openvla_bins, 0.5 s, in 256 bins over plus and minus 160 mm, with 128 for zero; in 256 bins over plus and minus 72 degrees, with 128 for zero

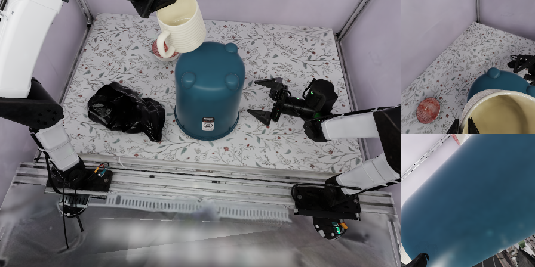R 171 -114 736, -94 -27 22, -13 86 49, 94. L -65 -298 503, 64 -20 74, 52 82 -23, 9. Camera 768, 2 -42 -91

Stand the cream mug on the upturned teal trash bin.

128 128 128 128 128 128 254 174 138 136 128 130 129 0
